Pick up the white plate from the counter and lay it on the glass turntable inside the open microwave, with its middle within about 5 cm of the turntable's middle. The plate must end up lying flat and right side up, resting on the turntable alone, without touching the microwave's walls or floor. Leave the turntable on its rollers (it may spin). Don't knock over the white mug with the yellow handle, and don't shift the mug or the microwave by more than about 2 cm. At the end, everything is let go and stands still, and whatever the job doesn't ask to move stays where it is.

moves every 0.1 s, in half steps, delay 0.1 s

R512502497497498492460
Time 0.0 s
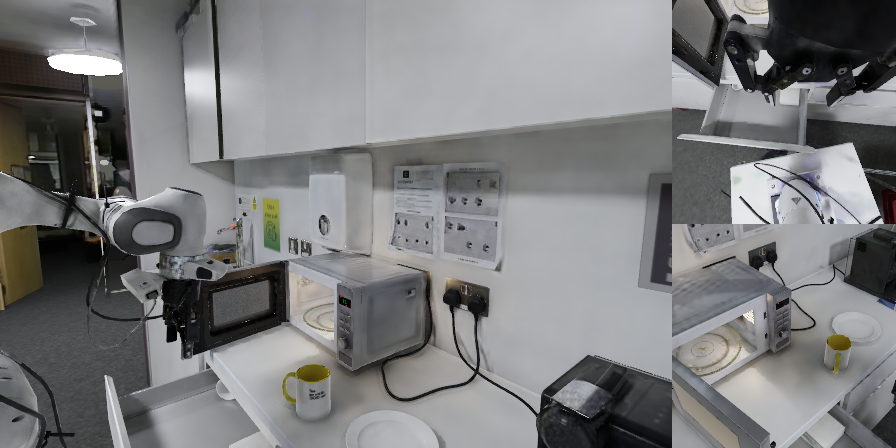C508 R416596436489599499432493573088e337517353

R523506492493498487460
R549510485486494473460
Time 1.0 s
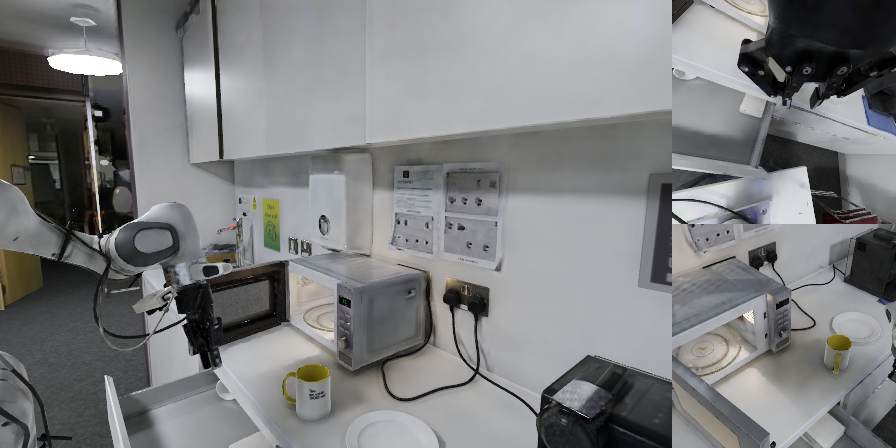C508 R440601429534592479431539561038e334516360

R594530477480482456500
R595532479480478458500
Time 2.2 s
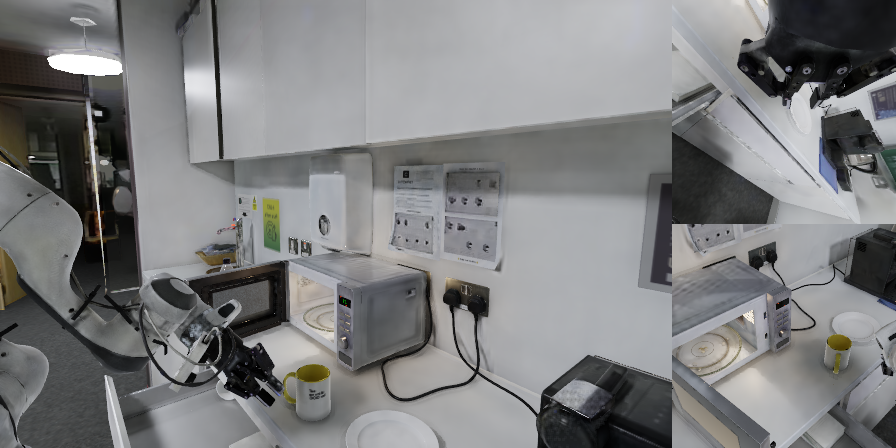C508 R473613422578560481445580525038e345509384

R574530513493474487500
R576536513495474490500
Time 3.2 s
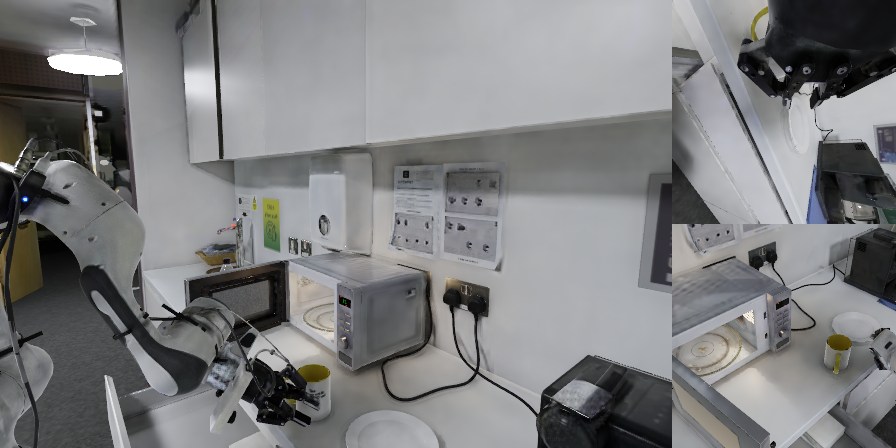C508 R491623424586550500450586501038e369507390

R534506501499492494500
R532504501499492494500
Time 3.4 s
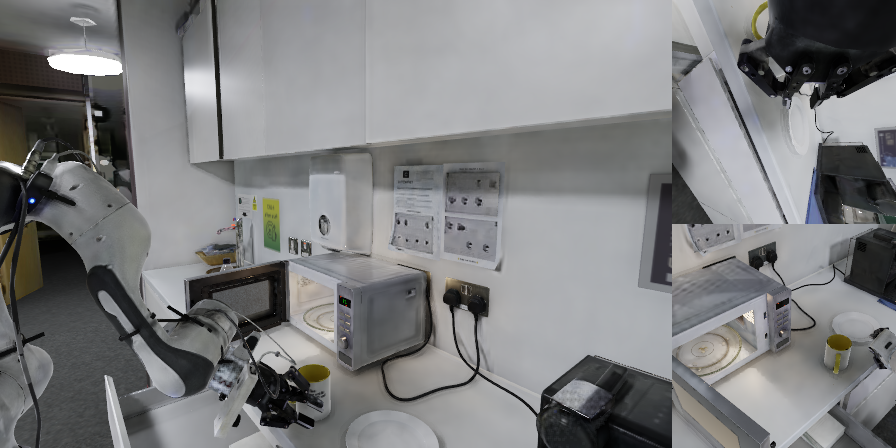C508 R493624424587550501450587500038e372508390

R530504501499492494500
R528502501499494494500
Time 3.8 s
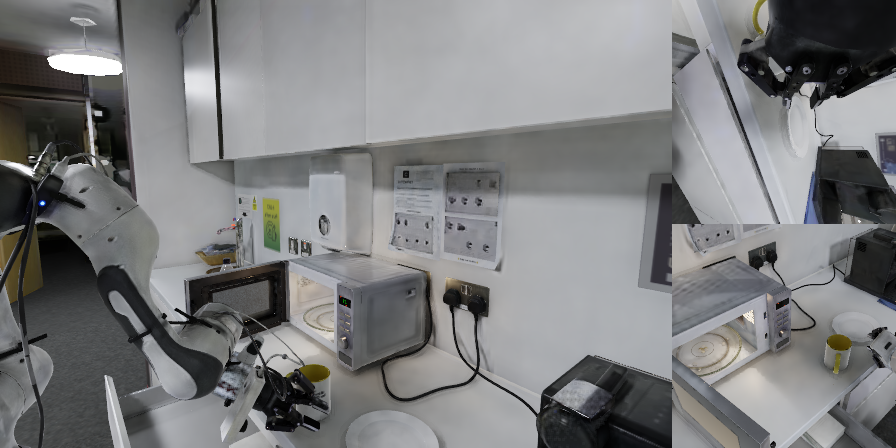C508 R495625424587548504452588497038e374508391

R514496501
R512494499
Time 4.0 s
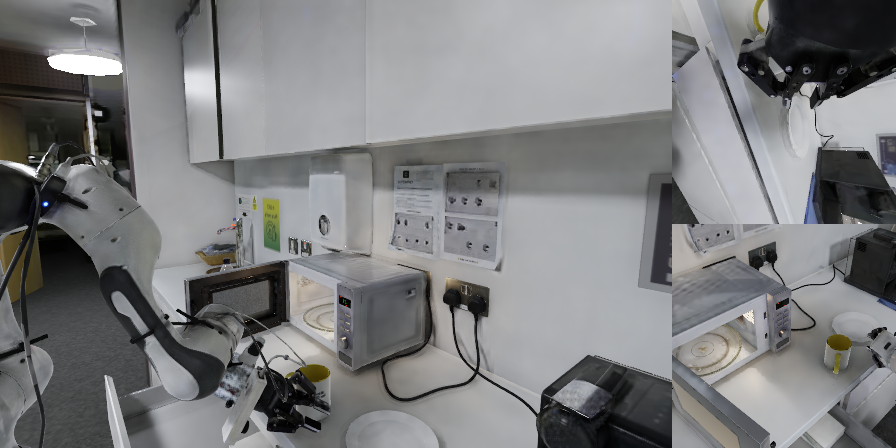C508 R495625424588548504452588497038e375508391

R512494499
R510496499
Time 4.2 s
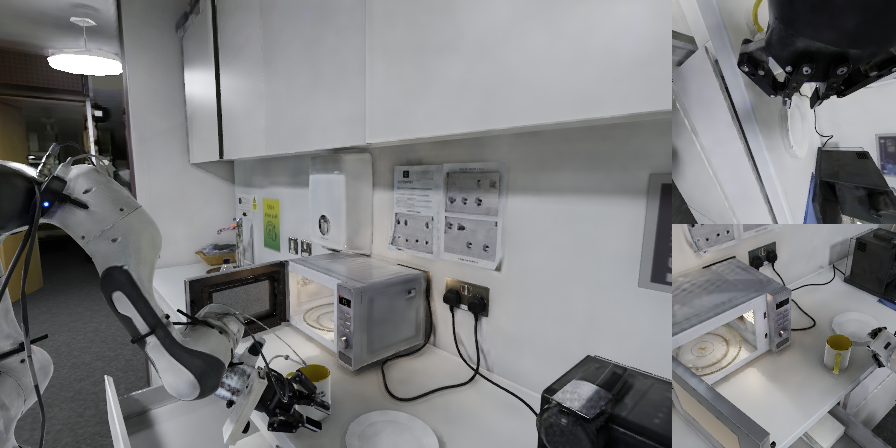C508 R496625424588548504453588497038e375508391

R506498501
hold
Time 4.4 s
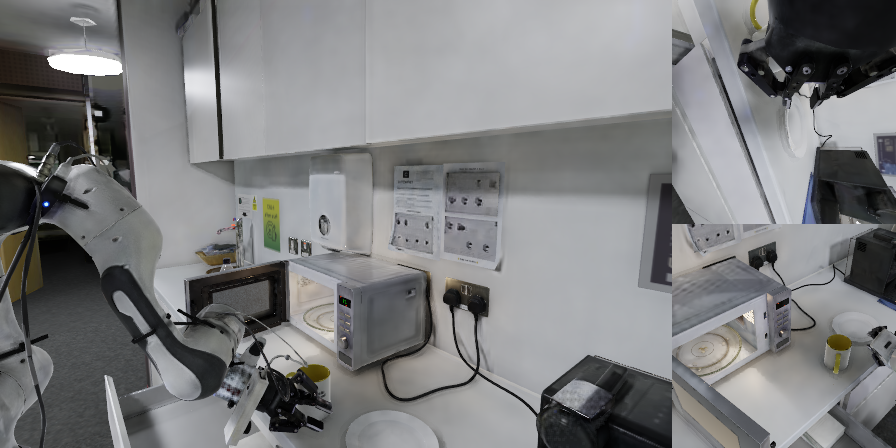C508 R497625424588547504453588497038e375508391

hold
hold
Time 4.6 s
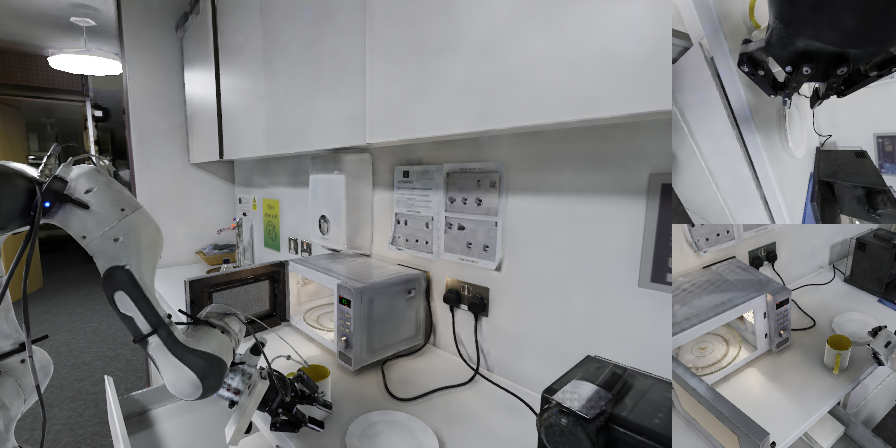C508 R497625424588547504453588497038e376508391

hold
hold
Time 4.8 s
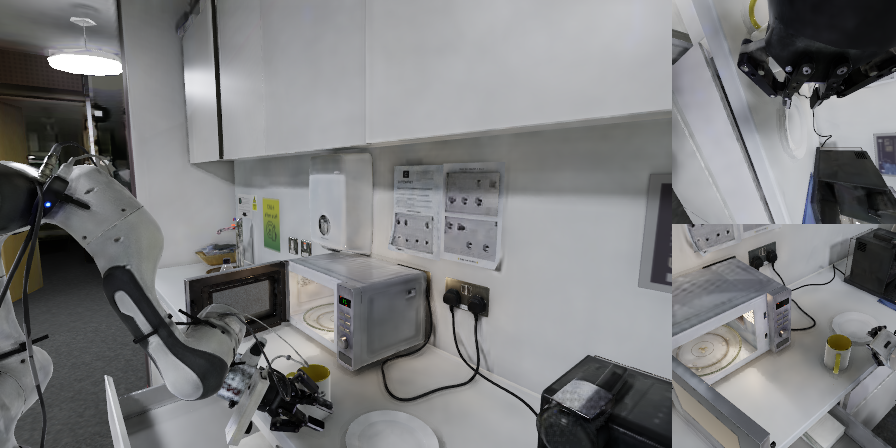C508 R497625424588547505453588497038e376508391

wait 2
R504506496
R510514495
R521526490
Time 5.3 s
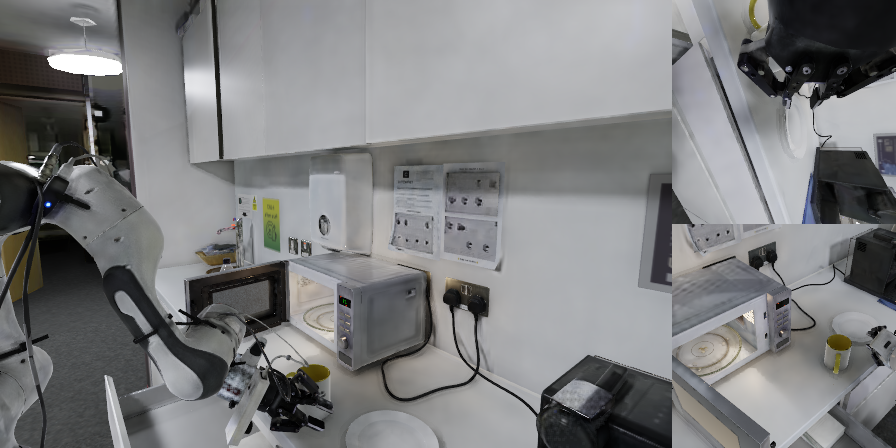C508 R497625424588547505453588497038e376508391

R529538487
R535546489
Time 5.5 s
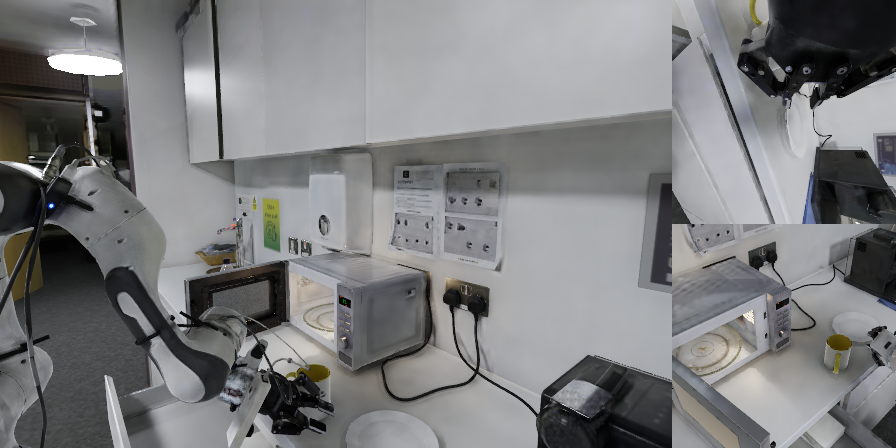C508 R499627423589546505454589497038e379509391

R535548489
R530542495
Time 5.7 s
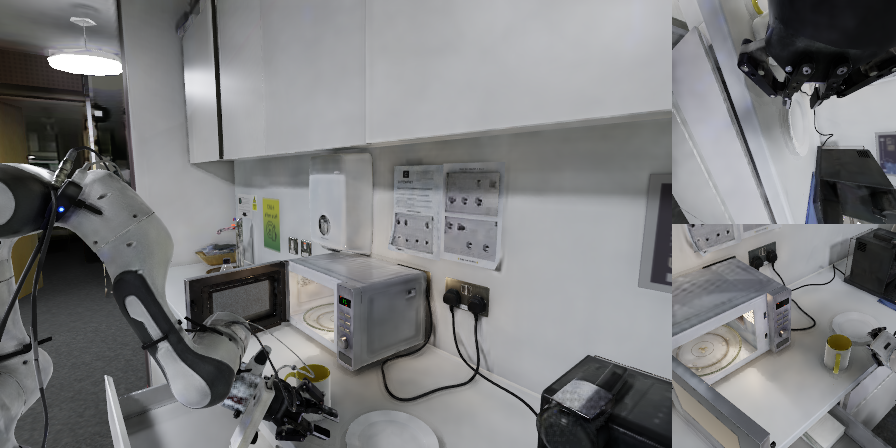C508 R501630422589546505454589497038e382510392

R522534498
R516524501
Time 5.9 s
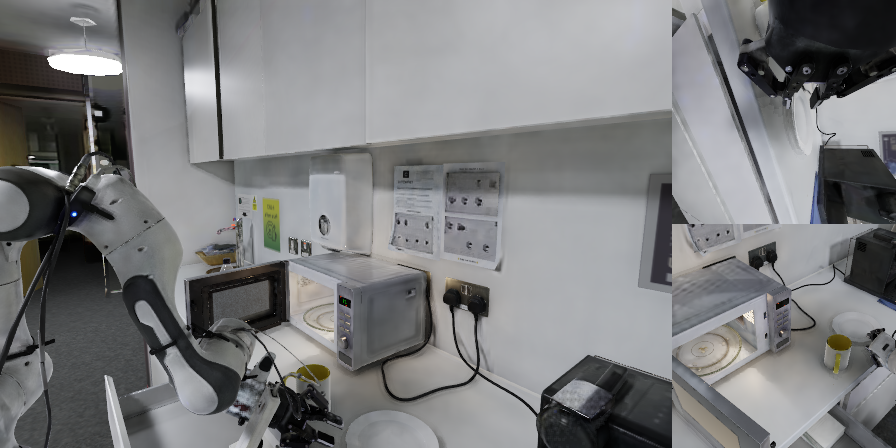C508 R503633422588547505454588497038e386511393

R512518499
R516514499
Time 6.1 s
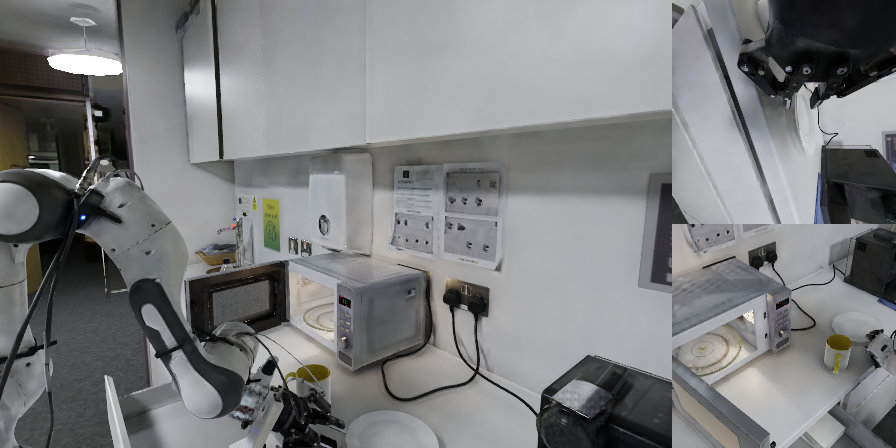C508 R504634422588547505453588497038e388511393

R520512498
R526510500
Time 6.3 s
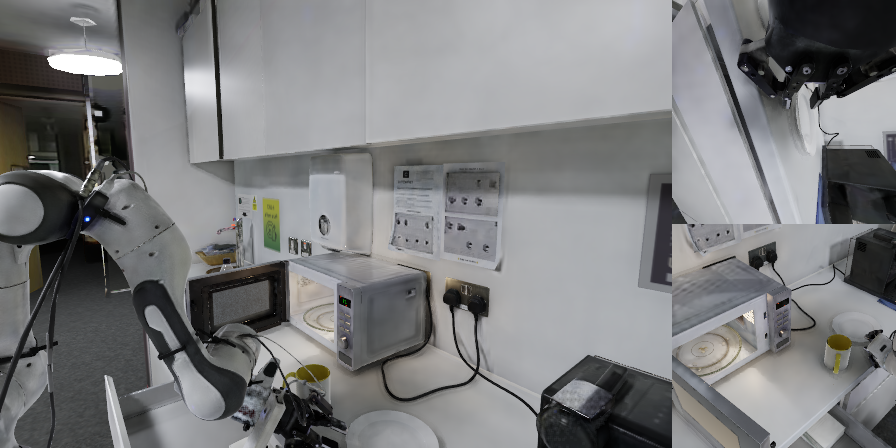C508 R505635422588546505454589497038e389512394

R530510499
R524510498
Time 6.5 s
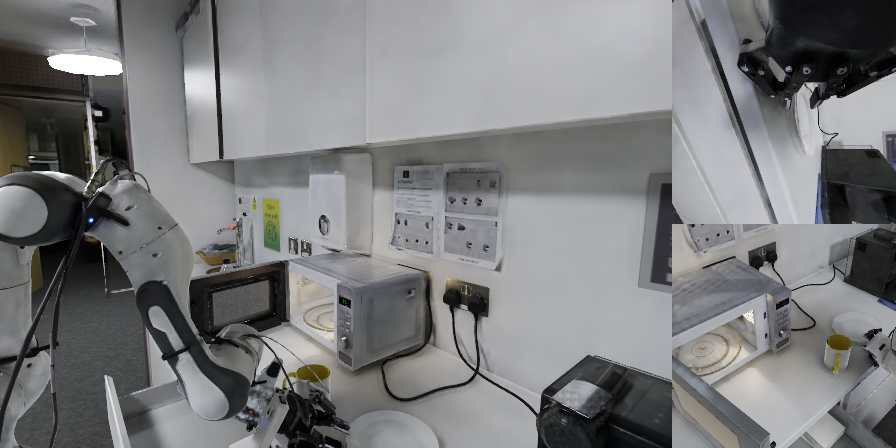C508 R507635422589546505454589497038e390512394

R522510498
R520510496
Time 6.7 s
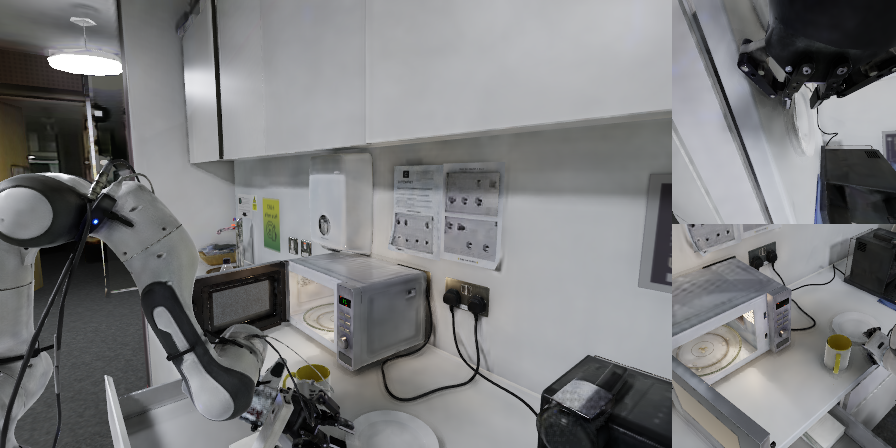C508 R509635422589545505455589497038e392513394

R520510496
R520510496
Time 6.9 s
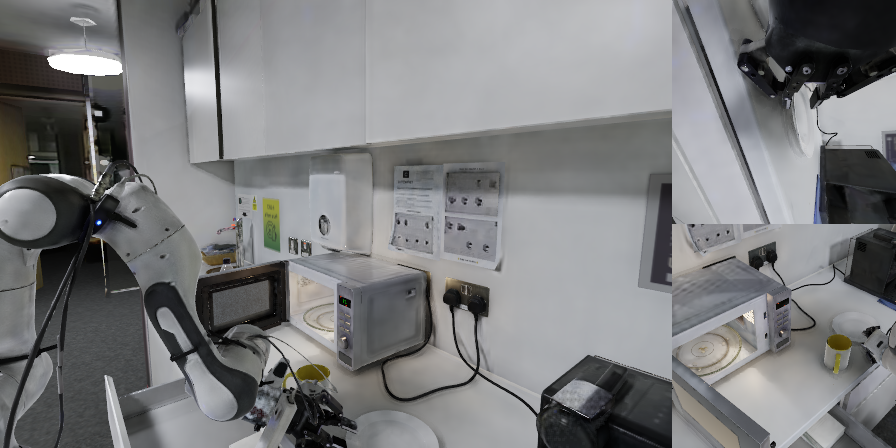C508 R510635423589545505455589497038e393513394

R518510496
R518510496501500506500
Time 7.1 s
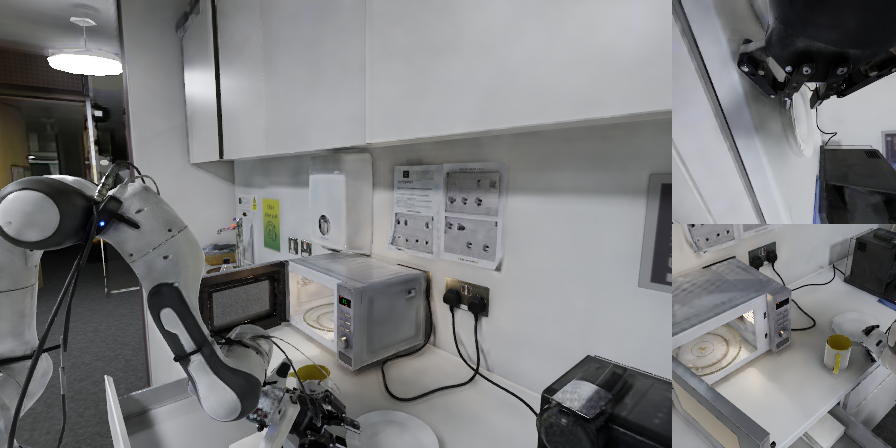C508 R512635423589545505455589497038e394514394

R514510497501500506500
R510510495501500506500
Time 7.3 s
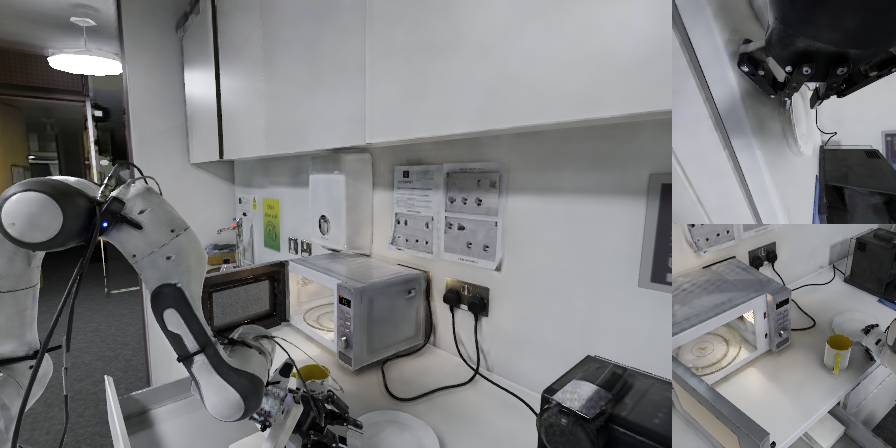C508 R513635423589545505455590497038e395514395

R504510496501500506500
R501510494501500508500
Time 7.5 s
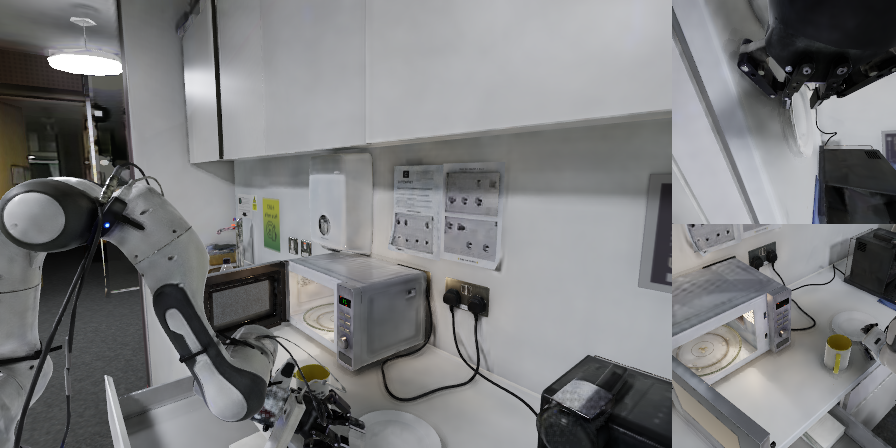C508 R514635423589544505456590497038e395514395

R499510494501500508500
R497510494501500508500
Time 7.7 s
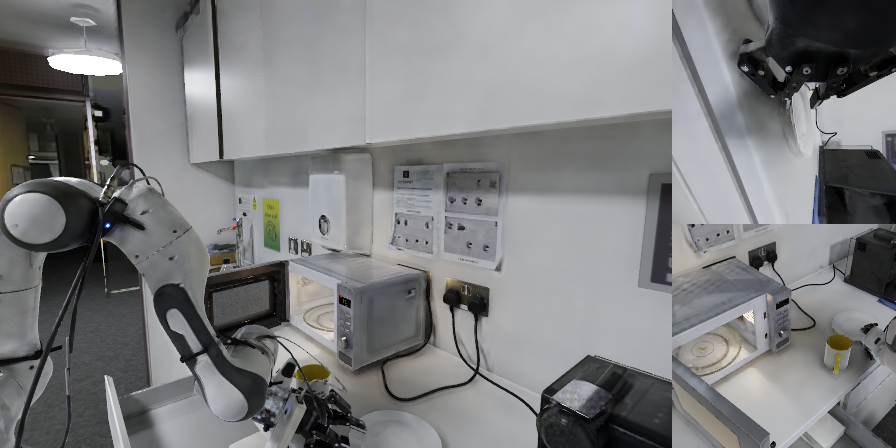C508 R514635423589545505455589497038e395514395

R497510494
R497510494
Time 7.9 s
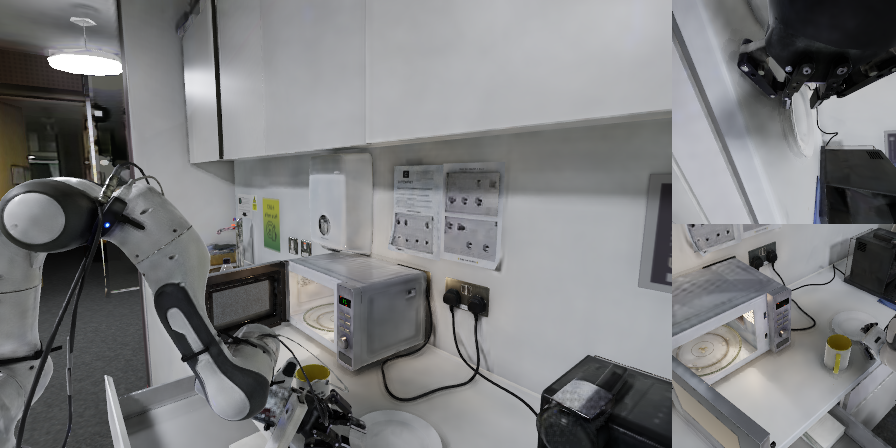C508 R514635423589546505454589498038e395514394

R498510496
R496510498
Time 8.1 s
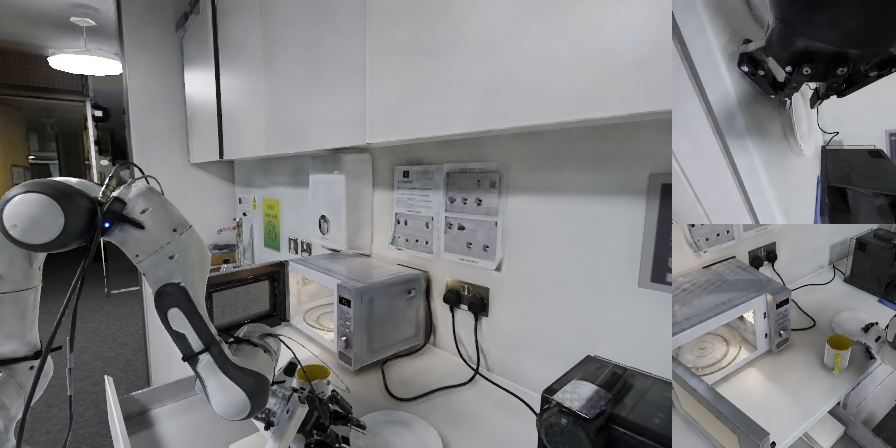C508 R514635422588547505454589498038e395514394

R496510498
R496510498
R496510498498500502463
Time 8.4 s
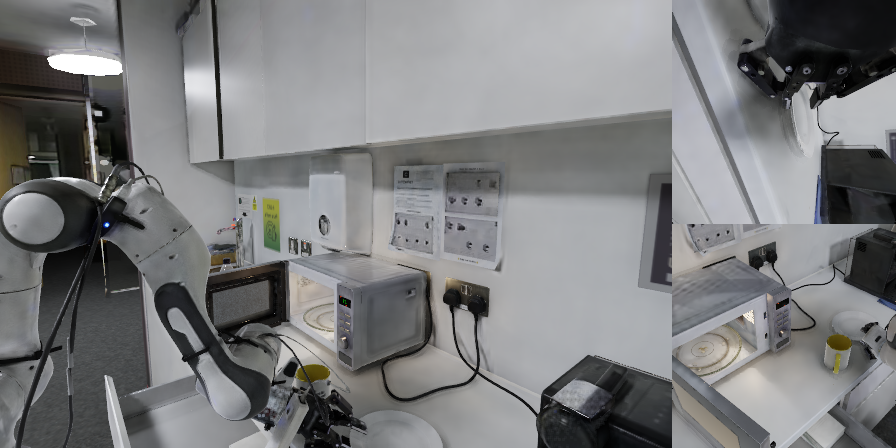C508 R514635422588547505453588498038e395514394

R496510498498500502463
R498508498498500500465
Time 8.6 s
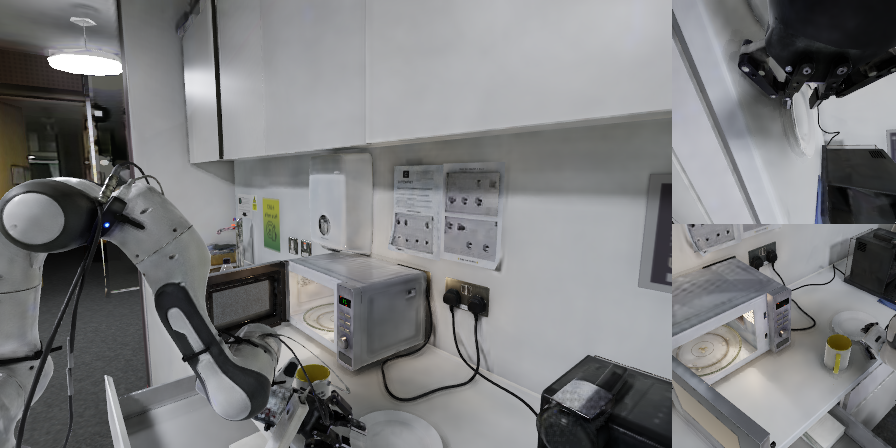C508 R514636422588548505452588498026e396515394

R500500502498500498475
R502492504500500498485
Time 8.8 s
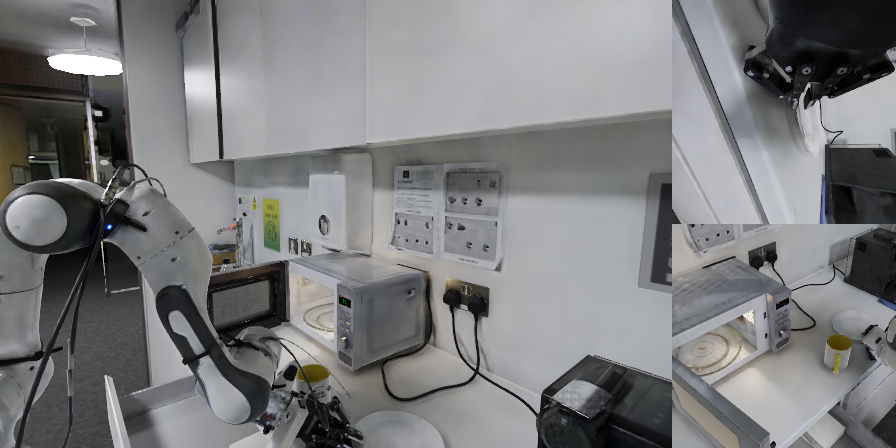C508 R513637422587548505452587498007e396515394

R502488504500500496493
R500490504500500496493
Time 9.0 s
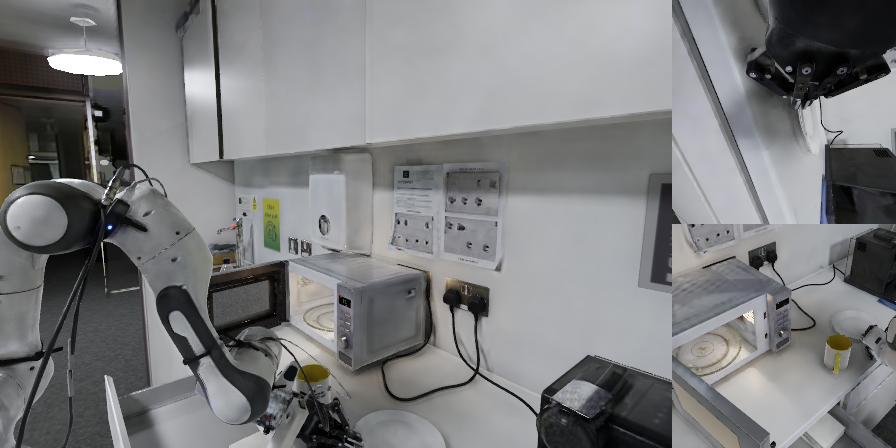C508 R514637422587548505452588498007e397515394

R500490504500500498493
R500492502
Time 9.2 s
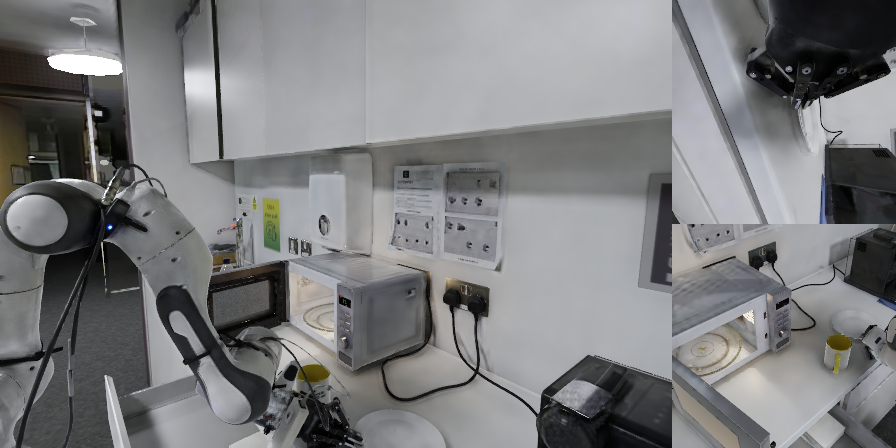C508 R514637422588548505452588498007e397515394

R498492502
R498494500
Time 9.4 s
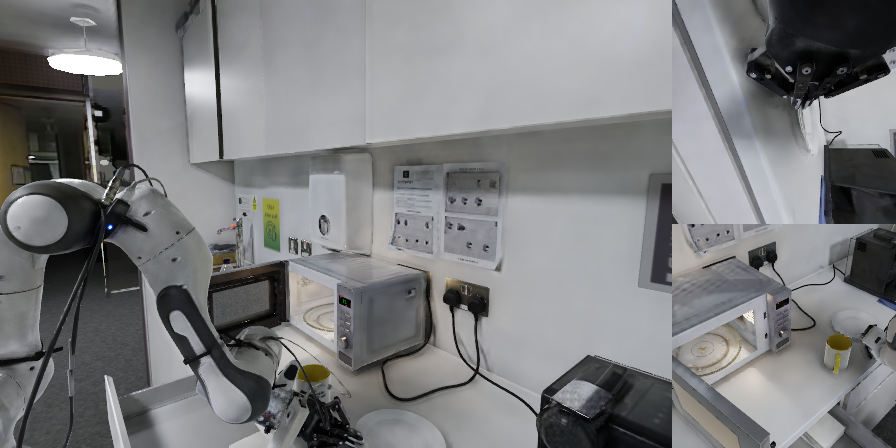C508 R514637422588548505452588498007e396515394

R498494500
R494482499499500494494
